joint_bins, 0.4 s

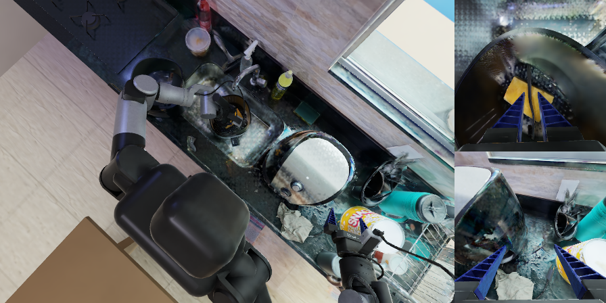R joints 38 -65 -57 -123 -107 57 -113, 344 -410 396, 76 33 -57, 38 -93 -3, 103. L joints -55 57 -77 -87 72 35 125, 415 165 51, 24 -36 -90, -97 -17 -19, 29. Camera 161 -4 1153, 10 7 -99, 66 -75 1

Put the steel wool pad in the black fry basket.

128 128 128 128 128 128 128 255 112 176 132 64 151 151 158 107
